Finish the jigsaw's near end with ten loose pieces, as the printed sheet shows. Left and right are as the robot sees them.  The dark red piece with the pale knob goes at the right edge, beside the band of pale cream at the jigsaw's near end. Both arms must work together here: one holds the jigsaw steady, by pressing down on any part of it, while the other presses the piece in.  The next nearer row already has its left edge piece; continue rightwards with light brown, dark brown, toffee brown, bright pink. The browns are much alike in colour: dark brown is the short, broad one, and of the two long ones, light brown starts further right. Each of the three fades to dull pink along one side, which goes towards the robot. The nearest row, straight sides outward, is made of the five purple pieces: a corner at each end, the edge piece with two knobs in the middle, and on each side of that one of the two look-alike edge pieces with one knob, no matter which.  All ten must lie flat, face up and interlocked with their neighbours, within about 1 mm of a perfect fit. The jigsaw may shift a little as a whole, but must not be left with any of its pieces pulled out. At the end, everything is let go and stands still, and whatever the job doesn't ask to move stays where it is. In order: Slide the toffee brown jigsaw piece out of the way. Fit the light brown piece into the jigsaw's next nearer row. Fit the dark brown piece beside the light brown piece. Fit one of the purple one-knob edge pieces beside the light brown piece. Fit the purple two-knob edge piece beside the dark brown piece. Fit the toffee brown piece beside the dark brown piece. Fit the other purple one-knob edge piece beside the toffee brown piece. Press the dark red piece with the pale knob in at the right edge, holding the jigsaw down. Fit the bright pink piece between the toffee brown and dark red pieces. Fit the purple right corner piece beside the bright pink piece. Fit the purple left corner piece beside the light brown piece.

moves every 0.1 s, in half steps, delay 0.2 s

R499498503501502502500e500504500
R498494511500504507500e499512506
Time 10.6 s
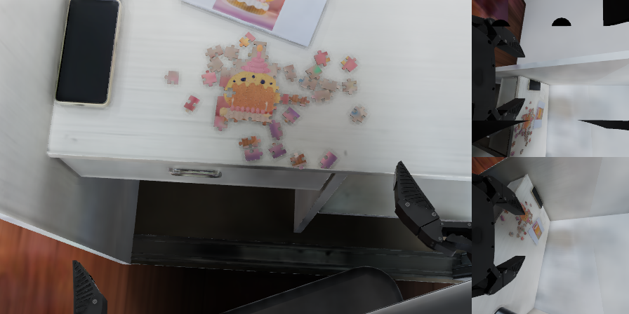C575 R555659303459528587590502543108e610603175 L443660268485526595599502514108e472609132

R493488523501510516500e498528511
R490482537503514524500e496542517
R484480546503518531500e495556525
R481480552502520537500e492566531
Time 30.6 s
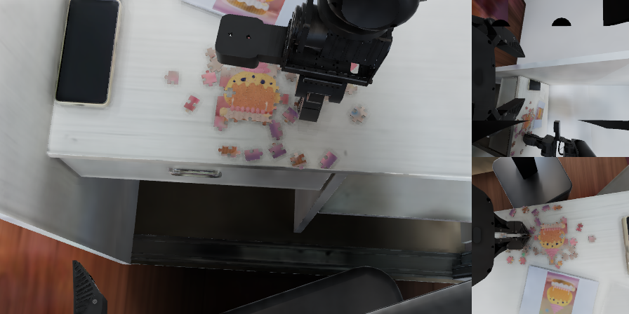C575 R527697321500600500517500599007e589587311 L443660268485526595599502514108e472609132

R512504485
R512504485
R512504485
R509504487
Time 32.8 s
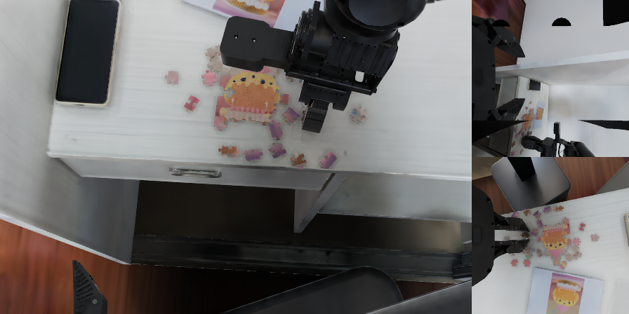C575 R528698320500600500522500598020e590587311 L443660268485526595599502514108e472609132

R501504497498500501490
R502502499498500501490
R501504497500500500492
R501504494
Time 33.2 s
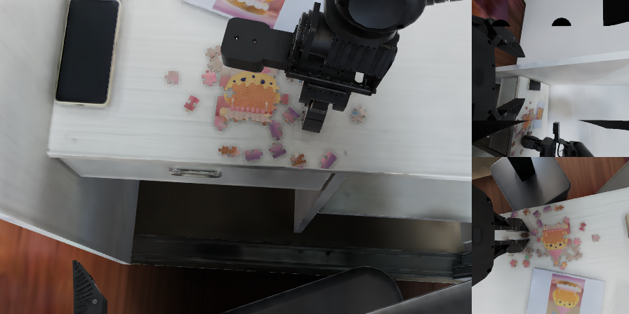C575 R528698320500600500522500598014e590587311 L443660268485526595599502514108e472609132

R501504494
R501504494
R501504494498500501507
R501502494
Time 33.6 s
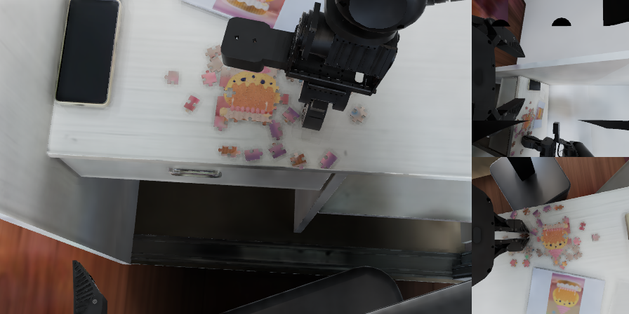C575 R528698320500600501522499598014e590587311 L443660268485526595599502514108e472609132

R501490494
R501478494
R471476499502496499500
R439478501503492501500
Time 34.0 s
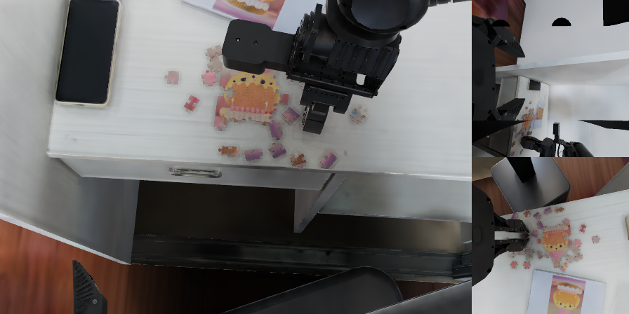C575 R528697318500600499522501598014e589587311 L443660268485526595599502514108e472609132

R429482496501490502500
R453486501503494501500
R462492500503496501500
R465496501502496499500
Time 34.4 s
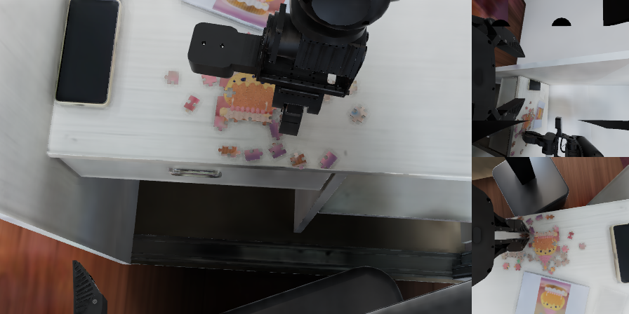C575 R517694317500600499517501599014e580586313 L443660268485526595599502514108e472609132

R464496499500496500500
R469496501500496500500
R478496502
R481496500503498501500
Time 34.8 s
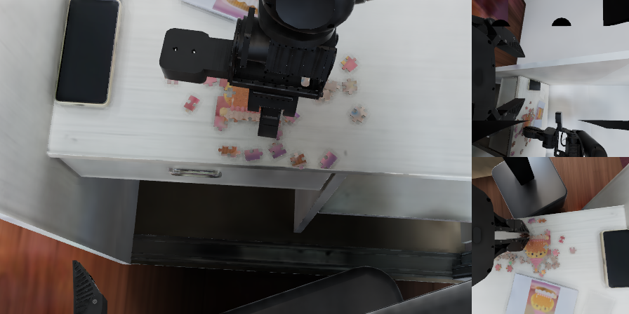C575 R510694316500600499514501599014e574586313 L443660268485526595599502514108e472609132

R482498502
R482498502501498502500
R482498502
R483496504500498500500
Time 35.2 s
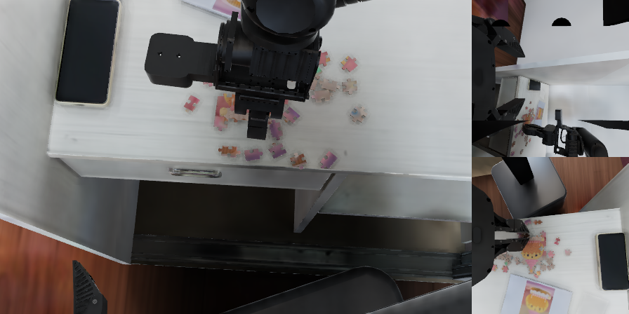C575 R507694315500600500513500599014e571586313 L443660268485526595599502514108e472609132

R489496502
R496496505
R499496506
R499496506
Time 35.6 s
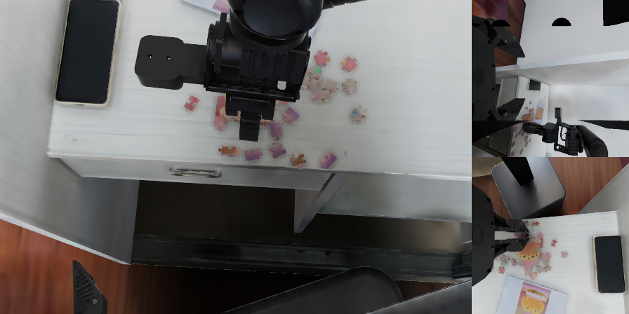C575 R506694315500600499512501599014e569586313 L443660268485526595599502514108e472609132

R499496506
R499496506
R499496506
R499498503
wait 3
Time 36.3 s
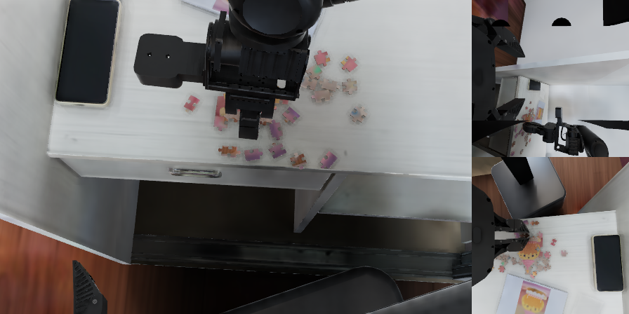C575 R505693316500600500512500599014e568586312 L443660268485526595599502514108e472609132

R489506502
R482510502
R482510497
R486510497
R489510498
R489512498
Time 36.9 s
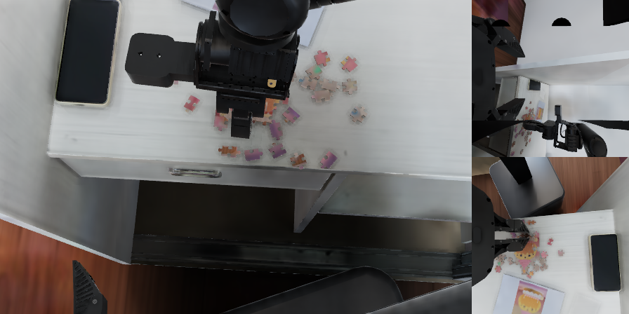C575 R502695316500600500512500599014e566587312 L443660268485526595599502514108e472609132

R489512498
R492510498
R496510498
R498508497
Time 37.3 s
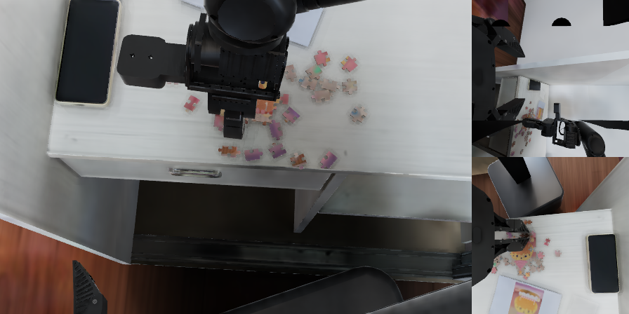C575 R500696316500600500512500599014e564588312 L443660268485526595599502514108e472609132

R500504496
R501502497
hold
hold
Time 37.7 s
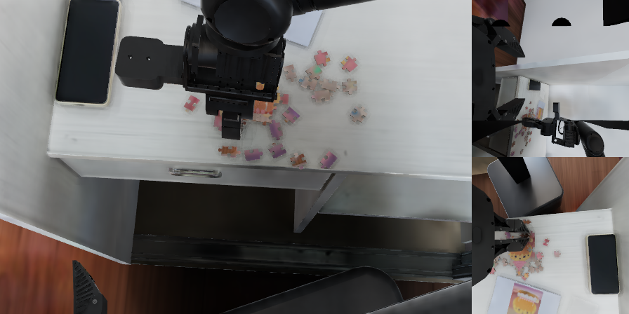C575 R500697316500600499512501599014e563588312 L443660268485526595599502514108e472609132

hold
hold
hold
hold
hold
hold
hold
R499500498
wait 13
R500500500500500500514
R500500500500500500505
hold
hold
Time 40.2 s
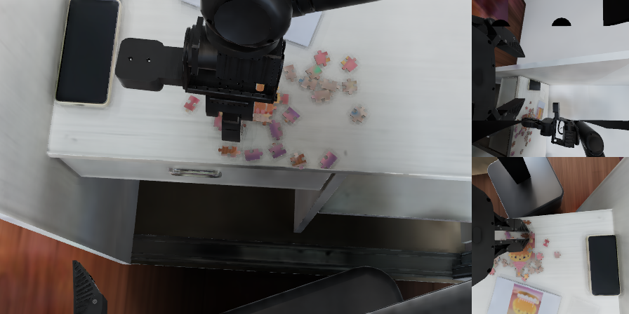C575 R500697316500600500512500599020e563588312 L443660268485526595599502514108e472609132

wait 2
R500498500
R500494500
R502494499500500500488
R503494501501500502488
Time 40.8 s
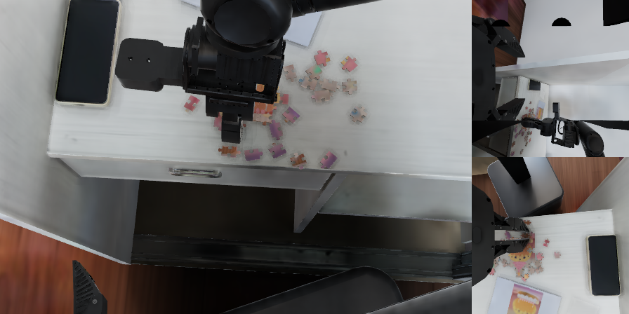C575 R500697316500600499512501599019e563588312 L443660268485526595599502514108e472609132

R504502502500500500492
R502508503
R503512501
R507514496
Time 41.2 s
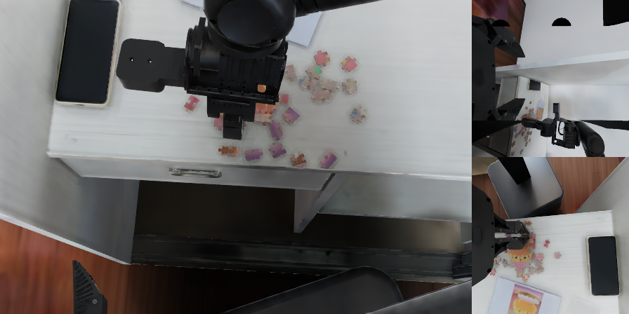C575 R500697316500600499512501599006e564588312 L443660268485526595599502514108e472609132

R507512496
R507510496
R507510496
R506506498
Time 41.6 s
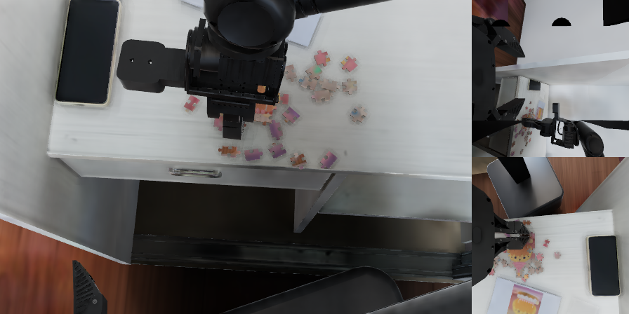C575 R500697316500600500512500599006e564589312 L443660268485526595599502514108e472609132

R504502500
R504502500
R504504500
R504504500
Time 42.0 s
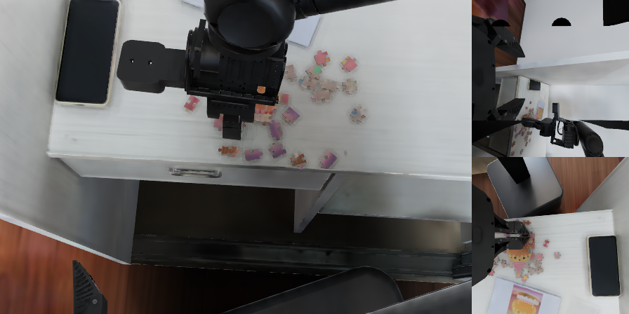C575 R500697316500600500512500599006e563589312 L443660268485526595599502514108e472609132

R504504500
R504504500
R504504500
R504504500
R504504500
R504504500
R504504500
R504504500
R504504500
R504504500
R496492509
R489482519
R497476514503518501520
R510476501503534501520
R526484488500538500515
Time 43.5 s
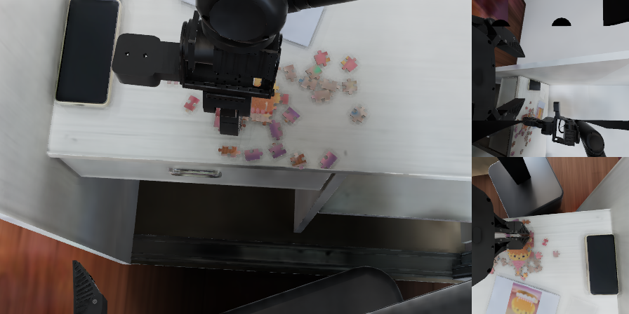C575 R500694317500600500520500598015e565588312 L443660268485526595599502514108e472609132

R531484482500538500506
R540484477498538501500
R544486476498536501500
R549492473499536498500
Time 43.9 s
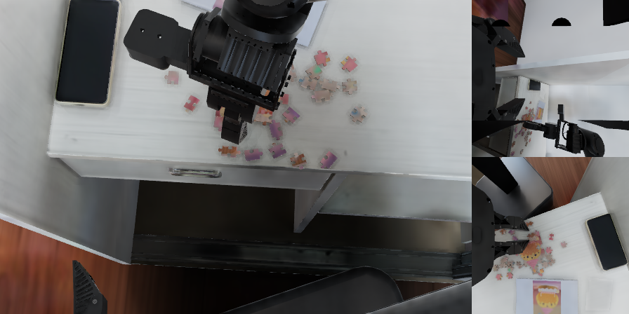C575 R506690313499600500547500588025e574589312 L443660268485526595599502514108e472609132

R549496469499538498500
R549502469498538501500
R547504470498536501500
R529502479497522499500
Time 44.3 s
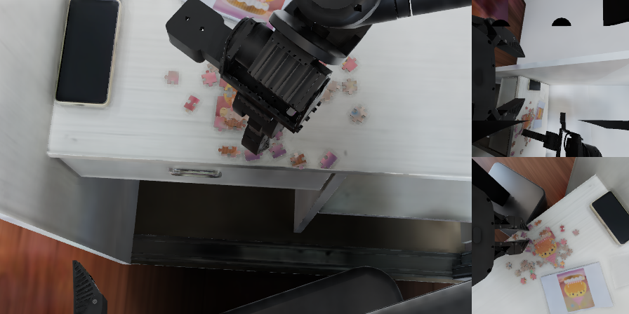C575 R515689308499600501570500572025e587590311 L443660268485526595599502514108e472609132

R524502482497520499500
R525500487500528500500
R524500485500522500500
R517500486500524500500
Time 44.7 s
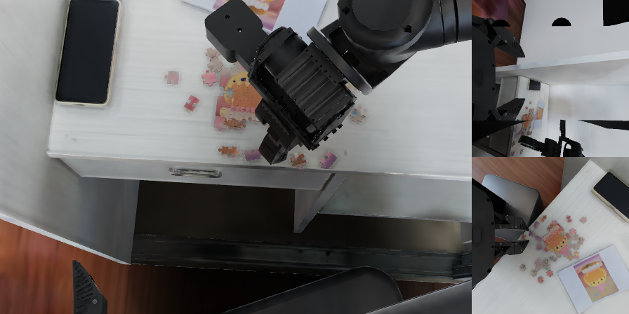C575 R520690305500600500581500559025e595592309 L443660268485526595599502514108e472609132

R514500489500530500500
R512500490498522501500
R506506494498516501500
R501512502500518500500
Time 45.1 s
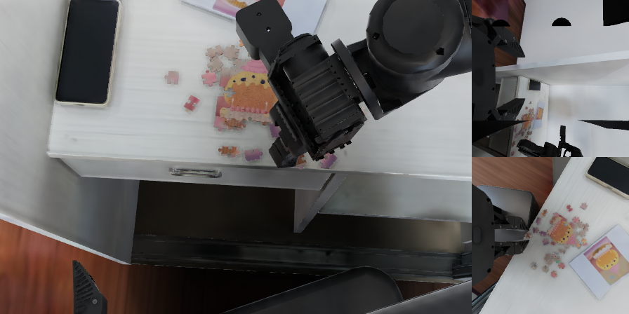C575 R523690303500600500590500544025e600595307 L443660268485526595599502514108e472609132

R502516499500520500500
R501514497500520500500
R502508499500512500500
hold
